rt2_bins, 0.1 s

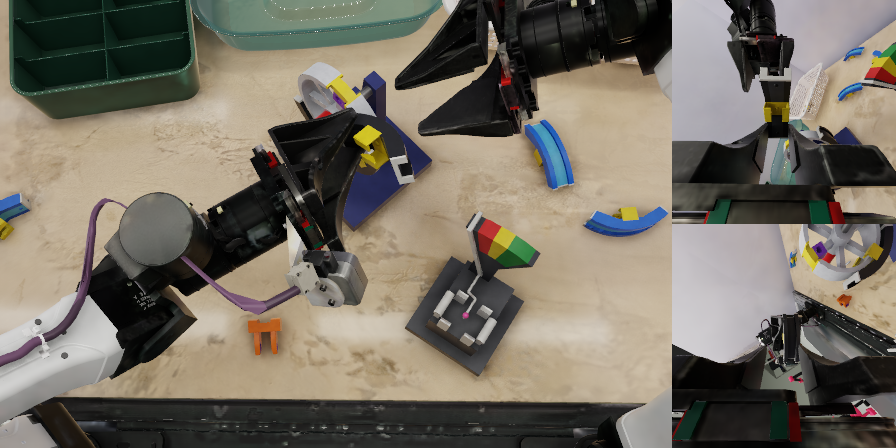R 298 -66 326, 0 90 -43, -30 -41 -86, 54. L 281 -7 284, 49 -87 12, -37 -33 -87, 30. Camera -2 -2 848, 33 1 -94, 1 -100 -1

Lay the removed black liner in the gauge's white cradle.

0 129 127 128 128 128 127 94 122 125 127 132 132 126 207
